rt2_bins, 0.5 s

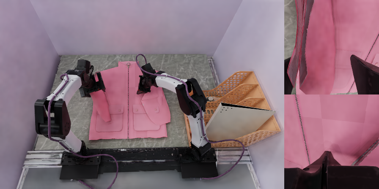R 394 3 39, 33 40 -85, -1 -90 -43, 0. L 346 247 117, 39 -11 -92, 26 -94 22, 87. Camera -183 16 968, 51 -3 -86, -2 -100 2

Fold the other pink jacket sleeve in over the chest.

0 128 128 128 128 129 128 255 127 128 128 127 128 128 0
